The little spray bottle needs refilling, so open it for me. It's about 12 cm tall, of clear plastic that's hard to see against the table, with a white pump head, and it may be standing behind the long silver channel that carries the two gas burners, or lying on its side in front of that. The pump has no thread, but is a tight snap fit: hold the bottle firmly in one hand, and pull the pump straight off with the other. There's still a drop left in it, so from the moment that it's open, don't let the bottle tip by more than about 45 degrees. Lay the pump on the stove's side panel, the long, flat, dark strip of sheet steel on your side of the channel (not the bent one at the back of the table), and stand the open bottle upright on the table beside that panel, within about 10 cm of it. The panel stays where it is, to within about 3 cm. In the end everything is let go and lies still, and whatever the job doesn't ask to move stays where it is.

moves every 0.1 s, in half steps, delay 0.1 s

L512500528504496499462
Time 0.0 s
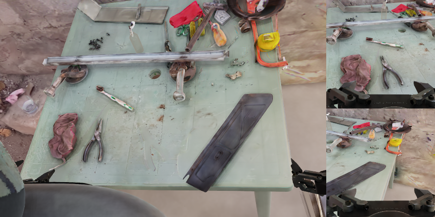C553 R534669331485557581598499519103e521624182 L369676343528559576594500465104e372637199

L524502556508494497462
L521500542507496496472e473508516
L518502539506496497491e464500515
L525508552507494498500
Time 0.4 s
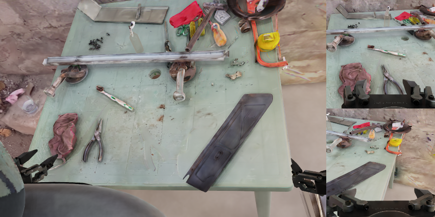C553 R534669331485557581598499519103e521624182 L372676352526555579595500469066e370642204

L531504563510494496500
L530504564507494496500e477530544
L528506566506494497500e466526547
L532506562506496497500
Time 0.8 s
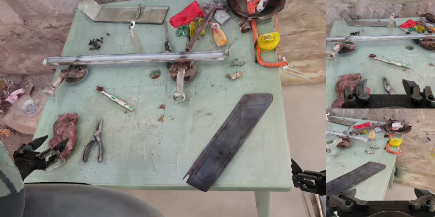C553 R534669331485557581598499519103e521624182 L378677365523550584597500474066e367648212

L531506563507496496500
L528508566506494497500e488532555
L528508563506494497500e480526556
L531508563504496499500
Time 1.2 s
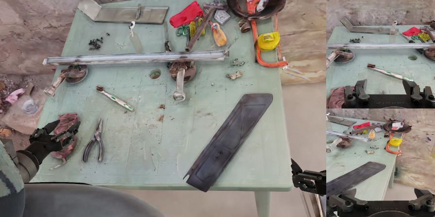C553 R534669331485557581598499519103e521624182 L383678376521546586597499478066e366654221

L531510566504496499500
L530508564504496499500e497526561
L528512563504496499500e490522562
L530510564
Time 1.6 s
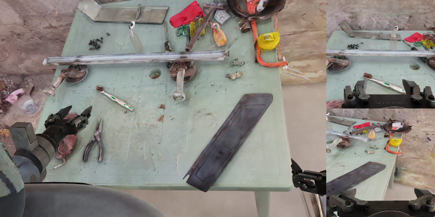C553 R534669331485557581598499519103e521624182 L389680389518543588598498481066e366660234

L528512563501498499500
L527512565
L528516566501496499500e497514569
L527512565e490508568
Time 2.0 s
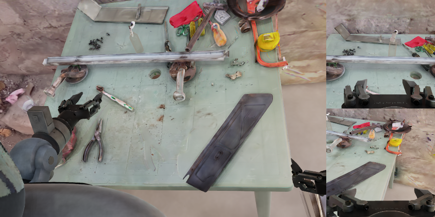C553 R534669331485557581598499519103e521624182 L396682404516541589599497483066e368665248

L527514562
L527514565500498500500
L527514565
L527514565499498501500e499500574
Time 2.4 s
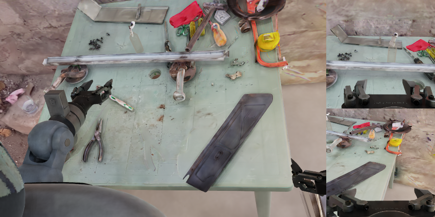C553 R534669331485557581598499519103e521624182 L401684415516542590599498484066e369666260

L524516567e492496578
L524516565499498501500
L525518563496498501500
L527518565e506490575
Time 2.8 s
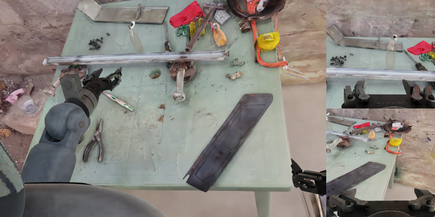C553 R534669331485557581598499519103e521624182 L407688429514543589599498485066e371666276

L522516563496500501500e497484575
L520520563494500503500
L520516560494500503500
L518516551
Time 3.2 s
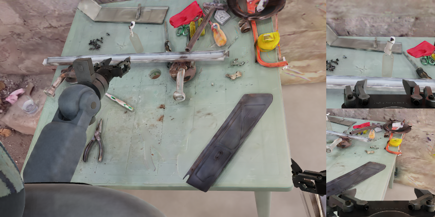C553 R534669331485557581598499519103e521624182 L412690441514545588599499485066e372664288

L514514541497500503500e494480550
L511512532e485478544
L503506528497500503500
L503506523
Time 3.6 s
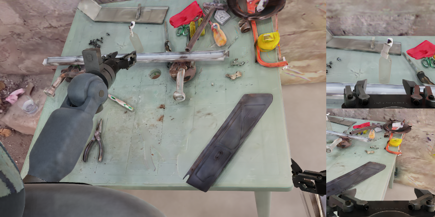C553 R534669331485557581598499519103e521624182 L415693448513547587599500485066e373661298

L506504517
L507506513e486486523
L504504513499502501500e481482523
L497500514
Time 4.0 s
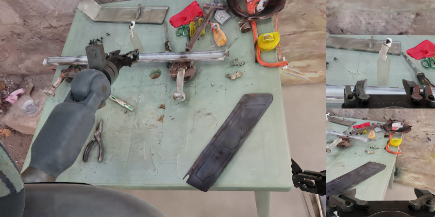C553 R534669331485557581598499519103e521624182 L416694451514548586599499485066e373659302

L502500513
L506504511
L506502508e489486517
L503498506e485488513
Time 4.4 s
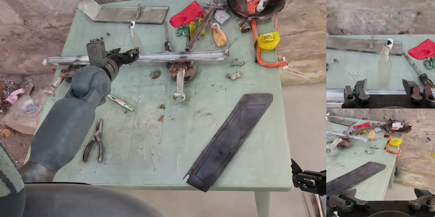C553 R534669331485557581598499519103e521624182 L417695454514549586599499484066e372657305

L494496503
hold
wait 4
L505512524
L508524547
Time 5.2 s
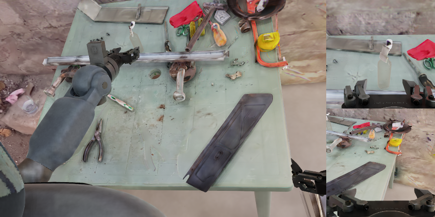C553 R534669331485557581598499519103e521624182 L416695455514549586599500484066e371655307

L510536556
L507542559
L501532537
L498526523e509480528
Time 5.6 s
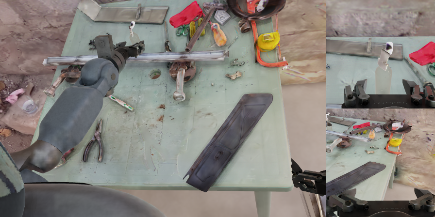C553 R534669331485557581598499519103e521624182 L419700466514548586599500484066e378651317

L500524525e510478530
L500516523499500501487
L500512511499500499487
L501508504500502500460
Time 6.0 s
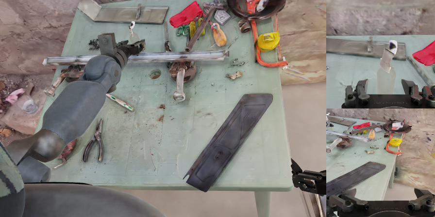C553 R534669331485557581598499519103e521624182 L419703470514549586599500484059e380648321

L501504501500500500460
L503500500500500500460
L503500500500500500469
L503500500500500500469
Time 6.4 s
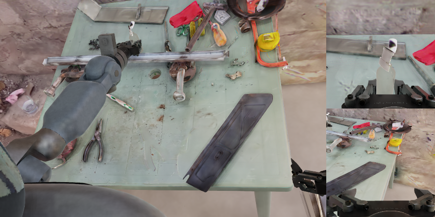C553 R534669331485557581598499519103e521624182 L419704470514549586599500484031e380647321

L503500500500500500469
L501484499
L500468497
L503452494500506500490
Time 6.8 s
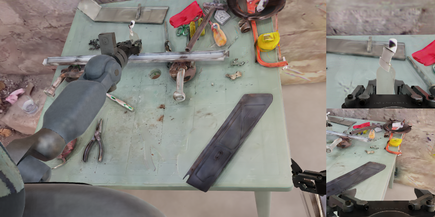C553 R534669331485557581598499519103e521624182 L419702470514549586599500484031e379647321

L504448490500510500490
L501466493501506499490
L504488496e484496499
L504504496e490496502
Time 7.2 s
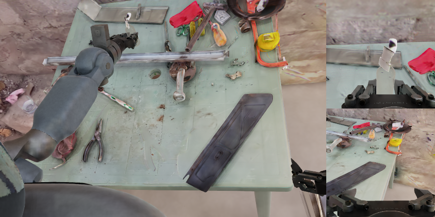C553 R534669331485557581598499519103e521624182 L419694469517548586598500480031e375647320

hold
L499496501
hold
hold
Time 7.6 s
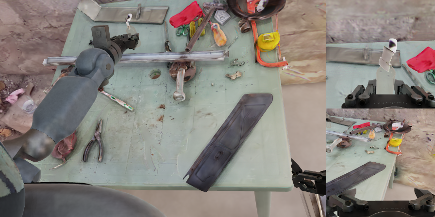C553 R534669331485557581598499519103e521624182 L420694469518549586598500480031e373647320

R479502510503488503460 L504478487501512501490
R457502522504478504460 L508456474503526500490
R447504529504472507469 L511446460504532499490
R443504531504468507488e580500538 L520450447503534497490
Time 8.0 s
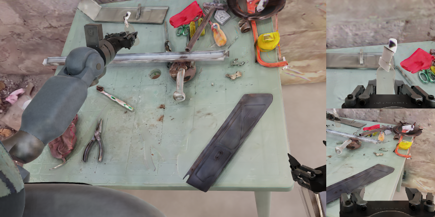C553 R528669333475555580596500529070e526624184 L420688466528547584595500469031e367646319

R468504519503480503500e560494527 L518472461501522499490
R468506519501480504500 L515480459501520499490
R454504525504474507500 L526482439501530499490
R468502522504480504500 L512486453501522501490
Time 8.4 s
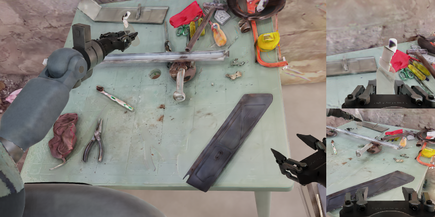C553 R517669339457551574587503549063e540625192 L424681455546546576586499449031e355643314

R469504520503480506500 L517488450501522499490
R459502525504474507500 L528492433501528499490
R468502525504480504500 L513498443501522499490
R469502523503480503500 L520498442501522499490
